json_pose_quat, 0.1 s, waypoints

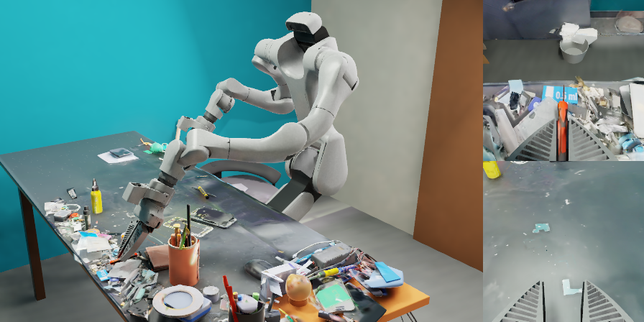R 176 -393 60, 60 -14 -79, -24 -97 -1, 44. L 603 134 47, 60 2 -80, 2 -100 -1, 11. Base. Camera 1060 1448 830, -52 -78 -34, -84 55 0
{"right": {"position": [0.176, -0.393, 0.060], "rotation": [0.033, 0.938, -0.116, 0.325], "gripper": 0.044}, "left": {"position": [0.603, 0.134, 0.047], "rotation": [0.006, -0.948, -0.008, -0.317], "gripper": 0.011}, "base": [0.000, 0.000, 0.000]}

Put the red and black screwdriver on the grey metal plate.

{"right": {"position": [0.179, -0.397, 0.056], "rotation": [0.036, 0.940, -0.114, 0.319], "gripper": 0.045}, "left": {"position": [0.607, 0.138, 0.038], "rotation": [0.006, -0.948, -0.015, -0.318], "gripper": 0.006}, "base": [-0.001, 0.000, -0.001]}
